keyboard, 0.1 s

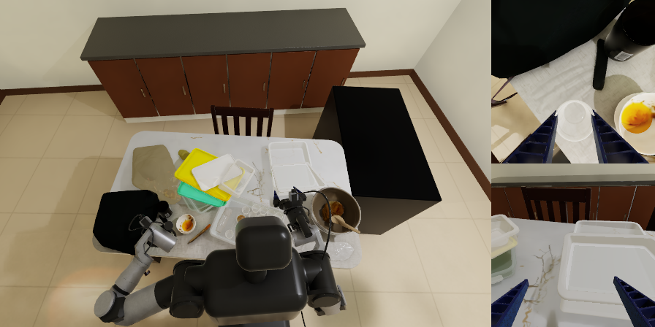R 205 1157 542, -23 25 94, 97 2 23, 103. L -427 1213 324, -35 88 31, 66 -1 75, 41. Camera 1330, 0 85 52, 100 0 0

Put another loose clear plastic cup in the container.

L> d5 r4 e1 x3
